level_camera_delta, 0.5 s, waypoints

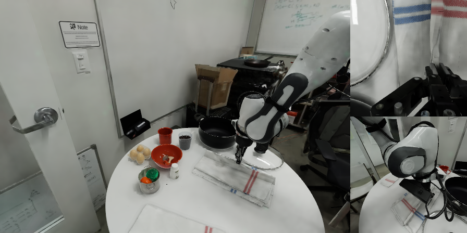R 318 572 636, 0 100 1, -59 1 -81, 9. Camera 627, 1 46 89, 100 -1 0

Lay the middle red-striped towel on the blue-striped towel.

R498523510499496501492
